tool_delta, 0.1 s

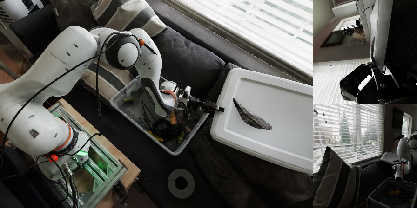R 330 774 360, 93 -18 -31, 22 97 11, 18. Camera 1119, 0 89 45, 100 0 0

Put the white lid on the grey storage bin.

R496484496501500498482
